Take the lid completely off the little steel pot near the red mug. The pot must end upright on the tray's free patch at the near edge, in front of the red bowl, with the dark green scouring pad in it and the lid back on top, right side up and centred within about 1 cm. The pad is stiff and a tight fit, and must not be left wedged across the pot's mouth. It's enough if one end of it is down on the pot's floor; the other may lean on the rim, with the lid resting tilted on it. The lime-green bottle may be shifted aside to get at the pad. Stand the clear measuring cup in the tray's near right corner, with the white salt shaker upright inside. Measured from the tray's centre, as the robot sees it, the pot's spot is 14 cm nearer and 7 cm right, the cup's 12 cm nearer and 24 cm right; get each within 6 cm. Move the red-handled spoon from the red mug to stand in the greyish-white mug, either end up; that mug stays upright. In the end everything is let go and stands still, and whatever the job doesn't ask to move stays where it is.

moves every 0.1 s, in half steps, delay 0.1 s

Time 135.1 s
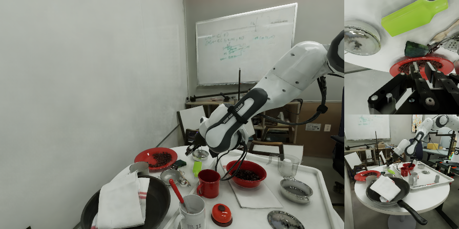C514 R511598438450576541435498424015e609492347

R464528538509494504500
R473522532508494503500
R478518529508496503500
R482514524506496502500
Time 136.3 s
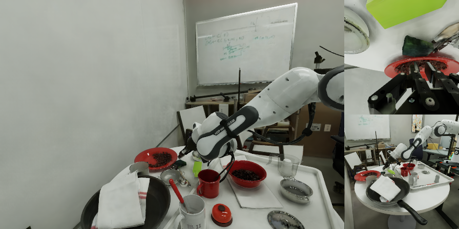C514 R502604444447573543437499423015e606511346

R504502511
R506504509
R507504508
R506502505
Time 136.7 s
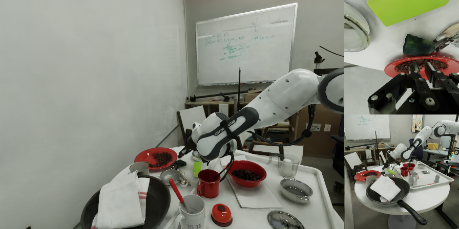C514 R502605445446572543438500422015e606512346

hold
hold
R497498498
hold
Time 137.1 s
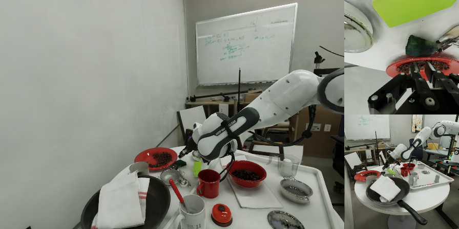C514 R503605445446572543438500422015e607513347

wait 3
R500506500
R497512500
R497514500
R495516504
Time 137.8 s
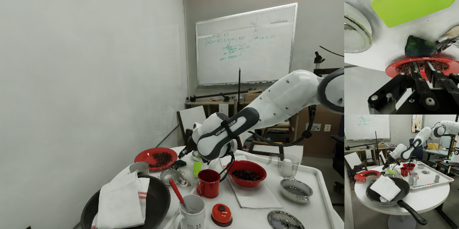C514 R502605445446573543438500422015e607513347

R495518504
R494516505
R494518505
R494520505
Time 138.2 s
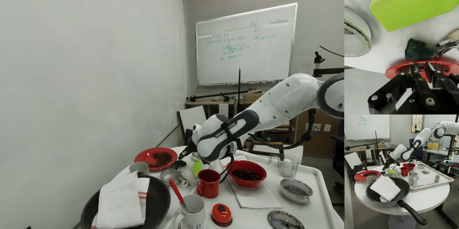C514 R502607445446573542438500422015e607516346

R494516505
R492516504
R492514504
R493514502
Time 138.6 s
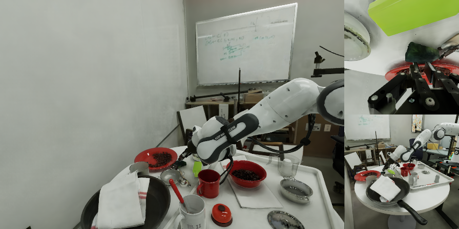C514 R502610446446573542438500422015e607520346

R496514502
R496514502
R496514502
R496512502
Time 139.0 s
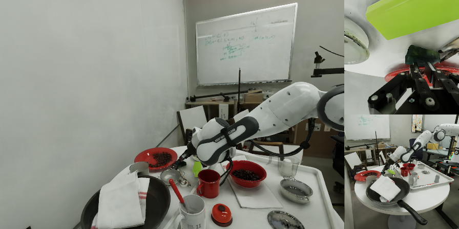C514 R502612446446573542438500422015e607523345

R496512502
R497510500
R497506500
R496504499
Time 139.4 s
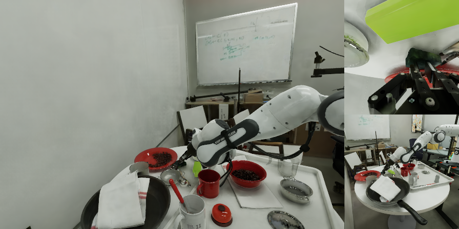C514 R502613446446573543438500422015e607526344

R496502499
R496500499
hold
hold
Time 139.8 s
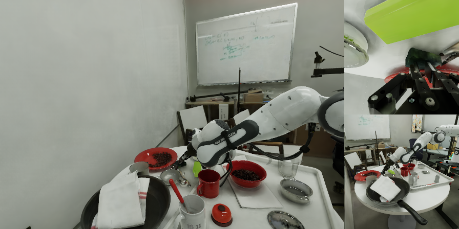C514 R501613446446572543438500422015e607526344

hold
hold
hold
hold
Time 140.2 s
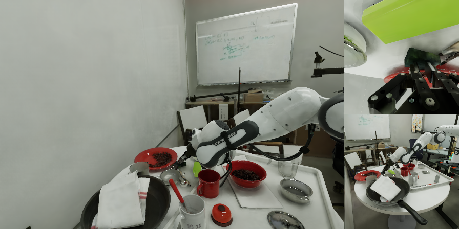C514 R501613446446572543438500422015e607527344

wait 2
R502500504500496500500
R501500506500492500500
R501502506500492500500
R502504507
R504506505
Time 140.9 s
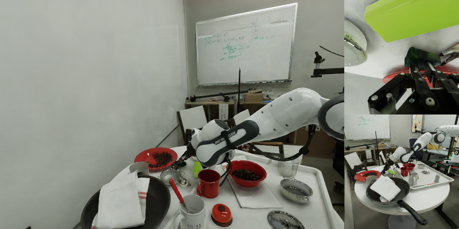C514 R501613446445573542440501420015e608528344

R500508503
R502510501
R502510501
R500510500
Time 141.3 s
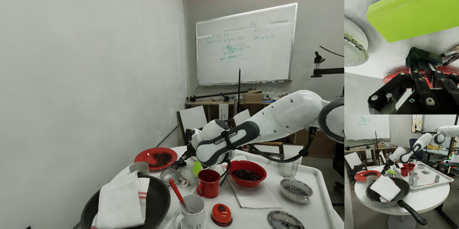C514 R501614447445573541441501420015e608530343

R501510498
R501508498
R501508498
R502508497
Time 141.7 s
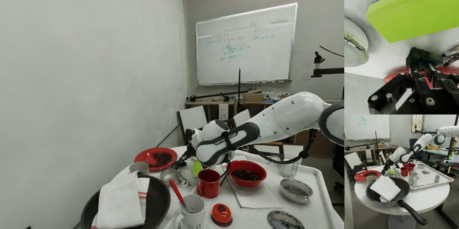C514 R501614447445572542441501420015e608532343

R502508497
R502508497
R502508497
R502506497
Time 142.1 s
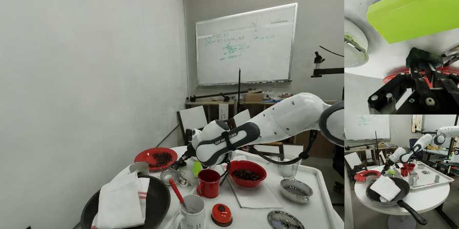C514 R501614447444572541441500419015e608532343

R500500500
hold
hold
hold
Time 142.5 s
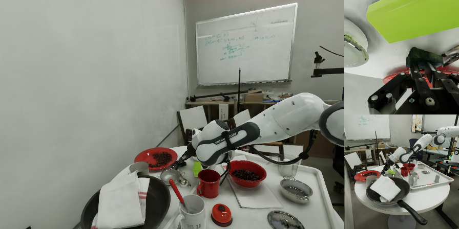C514 R501614447444572541441500419015e608532343

hold
hold
R506502499500496500500
R511502498500494500500
R517504498500486500500
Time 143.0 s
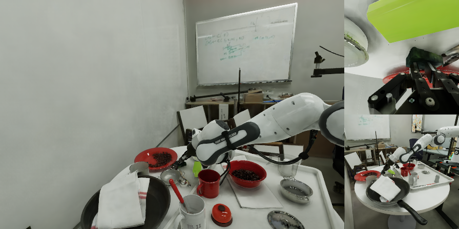C514 R501614447444572541442500419015e609532343

R522504497500482500500
R530504497500478500500
R534504495500474497500
R536504492500472497500
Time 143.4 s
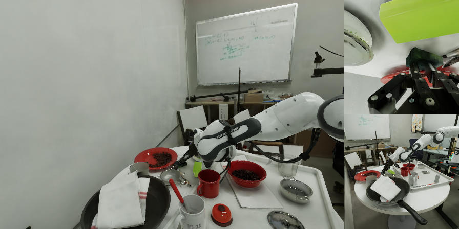C514 R502614448439571536448500414015e611531345

R537504488498470496500
R535504484496470495500
R533504483496470495500
R527504481496476495500
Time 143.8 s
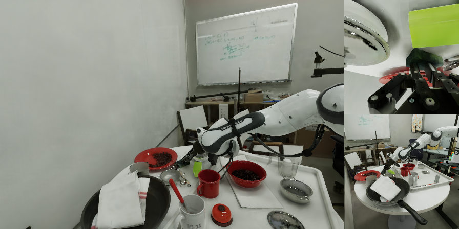C514 R506614449435570529460500409015e616528350

R526504479498476496500
R524504478498476496500
R520504480498480496500e523464522
R522504481498480496500e522466521
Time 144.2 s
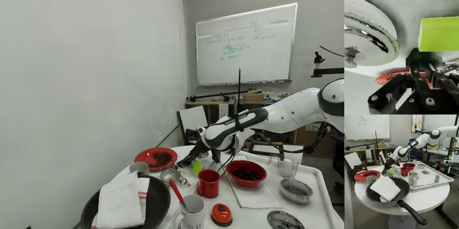C514 R509614448433571522469501405015e620527353

R522502481498482496500
R519502482496486495500
R516502485495490496500
R514502485495494496500
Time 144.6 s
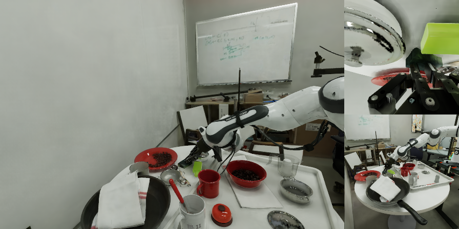C514 R510614448432571518476502403015e621526354

R511502486
R511502486
R511502486
R510502487
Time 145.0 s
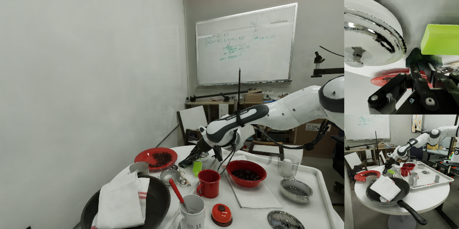C514 R511614448432571517478501403015e621525355

R506504485
R502506484
R496506485
R492506487
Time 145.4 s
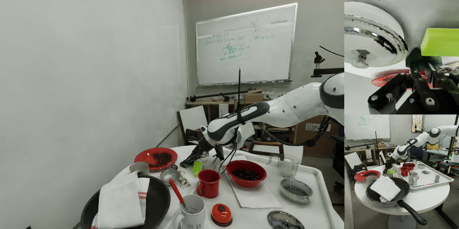C514 R513614447432572515478500402015e623523356

R493504490
R493504492
R494504495
R495504496
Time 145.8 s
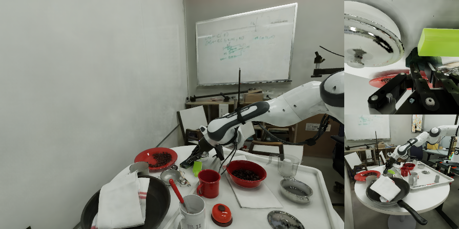C514 R512614446433573514479500402015e623522356

R496504499
R496504499
R496504499
R494502501
R496502502
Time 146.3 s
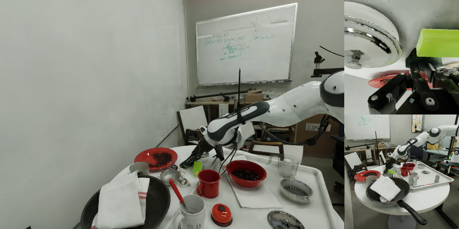C514 R512614446433573514479500402015e623522356

R496502502
R494488501500506500500
R493472500500510497500
R490466497500520490540
R486460495498530483540
R482458494497536478540
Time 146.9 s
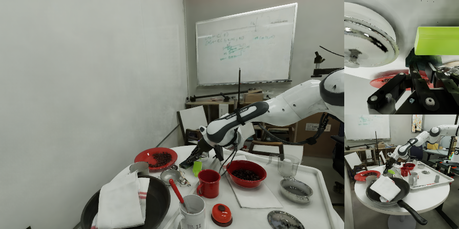C514 R512614445435574518474500404022e621519356

R479456494498540476540
R483454500500534480540
R484456501501528486540
R490464503500518493531
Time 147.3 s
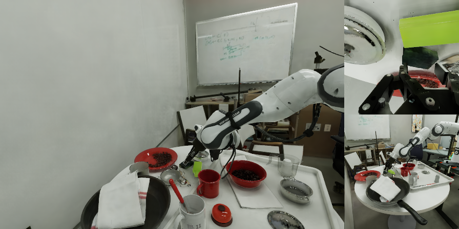C514 R509612444448581527457502410054e613513351

R495472504500510497523
R494478501498504499515
R492478497500502500507
R488478493
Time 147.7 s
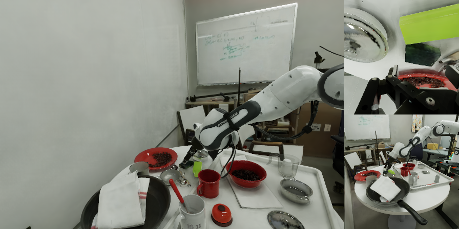C514 R510610445453583530452504413082e610511350

R483476490
R483478490
R487484490
R495492494
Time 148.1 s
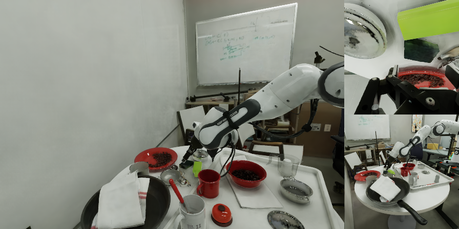C514 R509608445452582530451504413082e610510349

hold
R504504501
R503504502
R500502503
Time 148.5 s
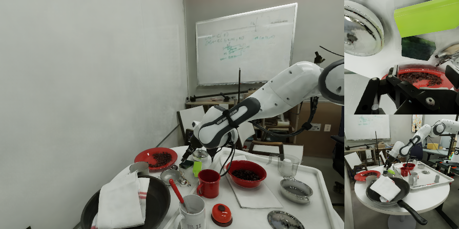C514 R508607444452583530452504413082e610508349

hold
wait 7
R500510503498504499500
R502522504497508498500
R502534504496510495500
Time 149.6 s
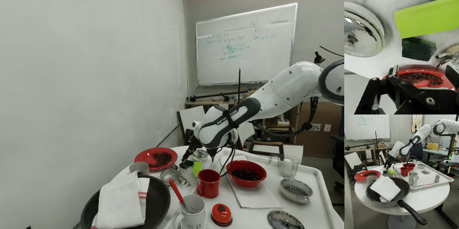C514 R509608444453583530451504413082e610509349

R500546503495510494500
R496552499496506495500
R493552500
R492546501
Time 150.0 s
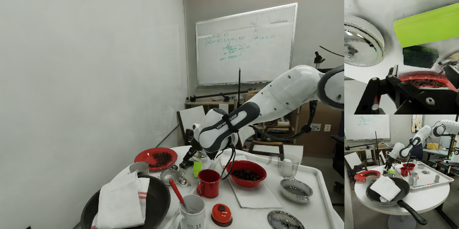C514 R510612444456584531447503415082e609512348

R492542504
R494534505
R494526505
R495520504
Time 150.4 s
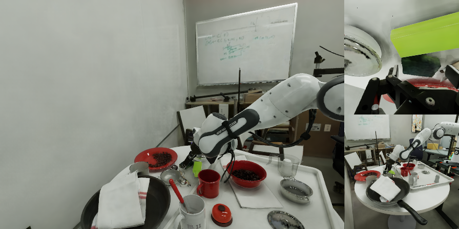C514 R510617444456584531447503415082e608517347

R493514502
R494510501
R496510499
R497510500
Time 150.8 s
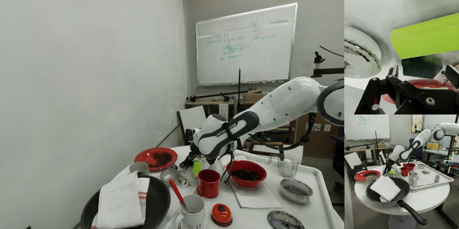C514 R509618444456584531447503416082e608520347

R497508500
R499504502501500498460
R499502502500502500460
R499500502500502500460
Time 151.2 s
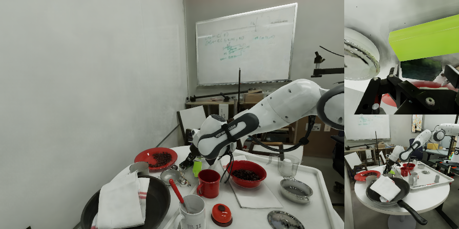C514 R509619444457585531447503415075e608522346

R502498501500500500460
R502500501500500500460
R503502500500500500460
R503502500500500500460
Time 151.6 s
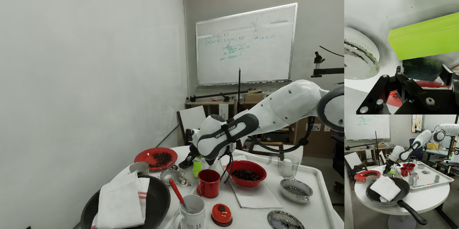C514 R509619444457585531447503416060e608522346

R503500500500500500460
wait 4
R503486500
R504470498
R504444498
R508420496
R508416493
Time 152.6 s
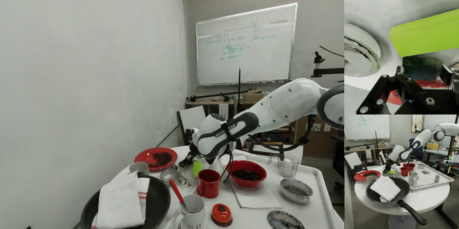C514 R508617445456584532446504416060e608520346

R511420488
R514444485
R513468482
R512486484
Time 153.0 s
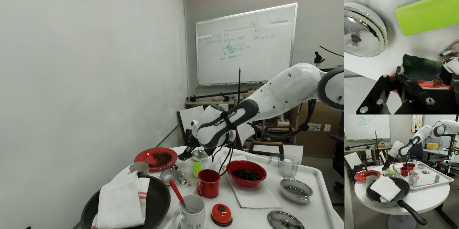C514 R508607446456584532446504416060e608510348

R509492484
R506492489
R503490490
R503490490
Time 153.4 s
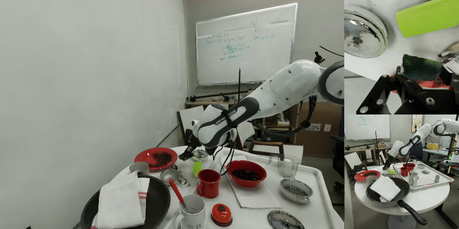C514 R509606445457584531446504416060e608507348

R504494491
R503500492
R504504495
R501506498
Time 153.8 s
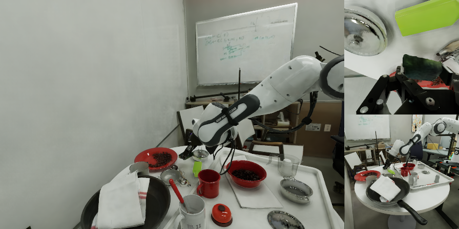C514 R510605444457585531447504416060e608505348

R497504500
R496502502
R496500502
R496500502
R496500502
R496500502
R496500502
R496500502
R496500502
R496500502
R496500502
R496500502
R496502502
R496502502
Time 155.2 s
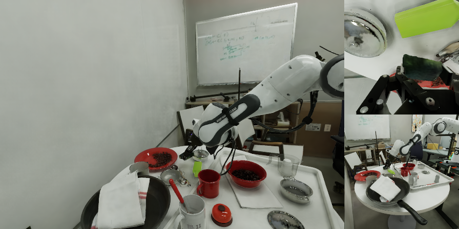C514 R510605444457585531446504416060e608504348

R497502500
R499504502
R499504502
R499504502
hold
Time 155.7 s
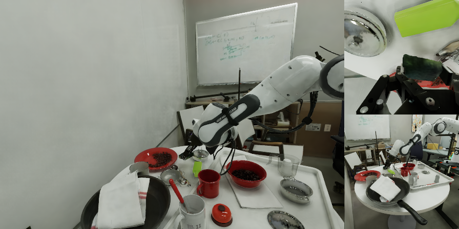C514 R510605444457585531446503416060e608505348

hold
hold
hold
hold
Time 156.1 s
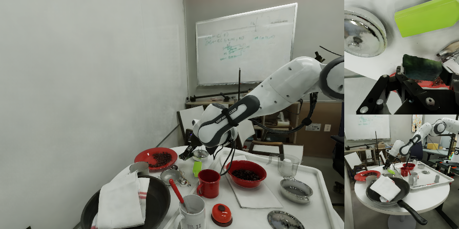C514 R510605444456584531446503416060e608505348

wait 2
R512484491497500498490
R522468484495502496490
R554444465492508494490
R584424446487512490490
R609426432485514486490
R625436424484516485490
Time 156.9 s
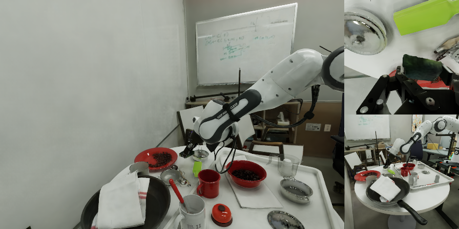C514 R512600442458585530444502417060e609497348

R633450420484518485490
R612466432488514489490
R610474430488514489490
R609478429488516489490
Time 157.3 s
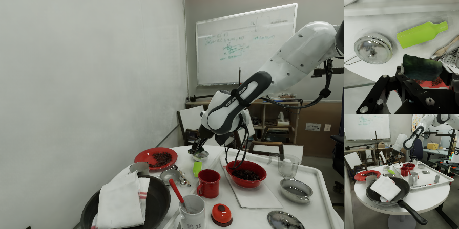C514 R524594435464589527439500420060e613480346

R615478427488516489490
R595478441492514491490
R596476440492514491490
R598476436490516490490
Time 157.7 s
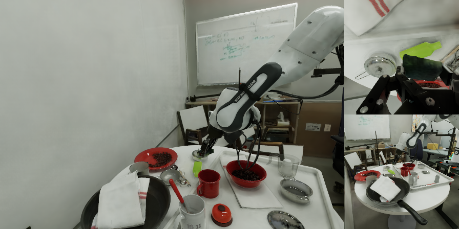C514 R535594429470592524435498424060e615471343

R609478429488518489490
R590478440492514491490
R591478436492514491490
R593480433490516490490
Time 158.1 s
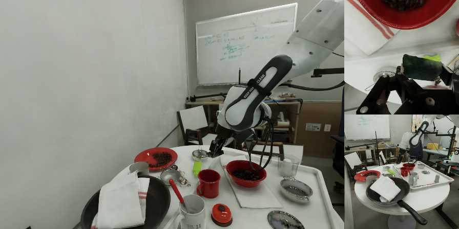C514 R545593423475594521430497428060e618464340

R603482427488518489490
R587482438490514490490
R589480435489514492490
R593480433487516490490
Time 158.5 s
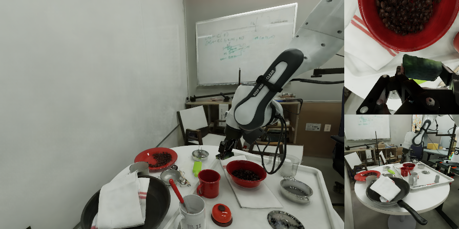C514 R555594417480596518426497433060e620458337

R604482426486518489490
R585480437487514490490
R585480434487514490490
R587478431487514490490
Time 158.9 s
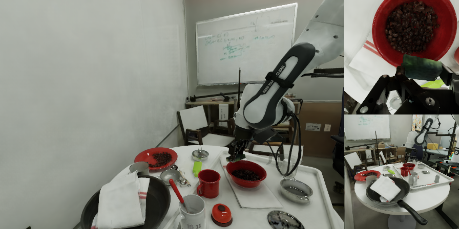C514 R565594410485598514422497438060e623453334

R597480425486516489490
R581480436489514492490
R582480434489514492490
R586482432489516492490
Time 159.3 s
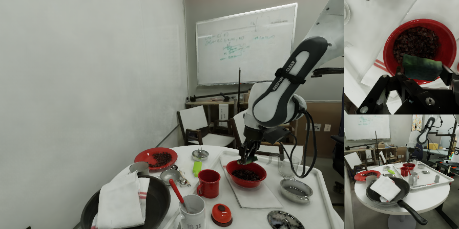C514 R576594404490599510418497442060e626449331

R595486424487516490490
R578484436490514493490
R579486435489514494490
R582488432489514494490
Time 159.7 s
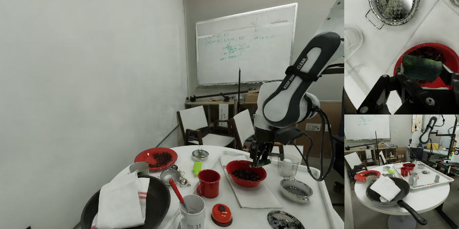C514 R586594398495600505415498447060e628445328

R591490426488514493490
R576488439489512494490
R572488441491512496490
R567490445492510497490
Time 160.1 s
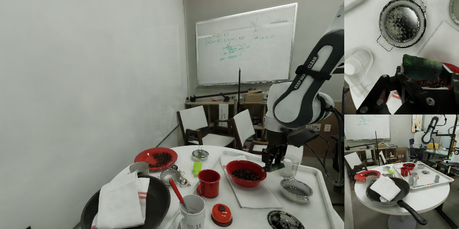C514 R596596391498600501412499452060e631443326

R565492447492510497490
R560492450494510498490
R553490457494510498490
R541486466497508500490
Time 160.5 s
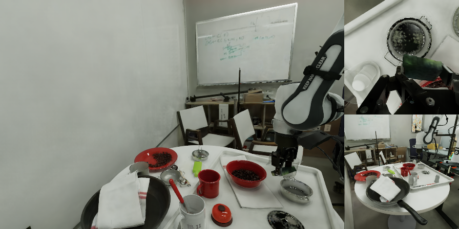C514 R603597386501600498411500454060e632441325

R536486469497506500490
R532486471497506500490
R531486473499506502490
R532486474499506502490
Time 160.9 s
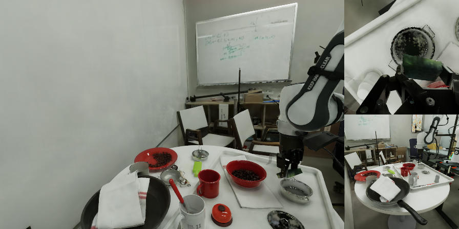C514 R606598383502600496410500456060e633441325

R531486476500506500490
R531486476
R526486479
R519484482
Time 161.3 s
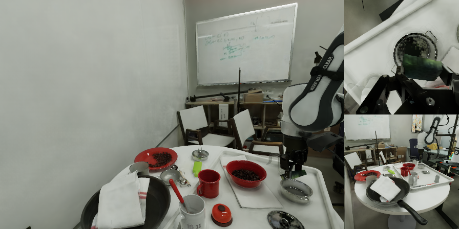C514 R609598382503600495410500457060e634440325

R515484486
R514484488
R514484488
R514484488
